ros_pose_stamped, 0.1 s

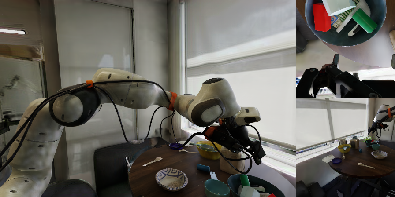R 754 -224 173, 48 -9 -87, 21 98 1, 85. Camera 170 -537 454, 44 89 -8, 90 -44 -2
pose: {position: {x: 0.7535, y: -0.2243, z: 0.1733}, orientation: {x: 0.103, y: 0.962, z: -0.022, w: 0.253}}
gripper: {position: 0.0849}

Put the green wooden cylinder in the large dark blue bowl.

pose: {position: {x: 0.7442, y: -0.2251, z: 0.1718}, orientation: {x: 0.109, y: 0.965, z: -0.028, w: 0.239}}
gripper: {position: 0.0852}
